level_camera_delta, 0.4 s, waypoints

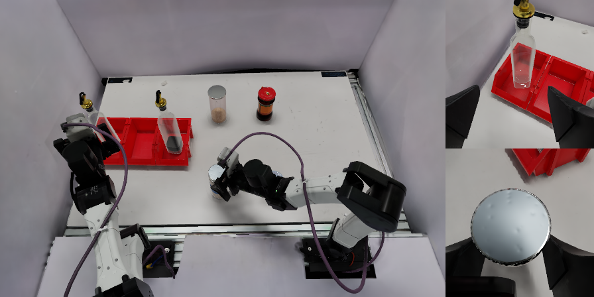R -46 851 409, -82 36 45, 49 1 87, 62. L -412 692 465, -41 18 89, 91 0 41, 85. Camera 952, -3 85 52, 100 4 0

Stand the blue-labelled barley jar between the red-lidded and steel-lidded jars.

R500500500500500500456 L500500500500500500501
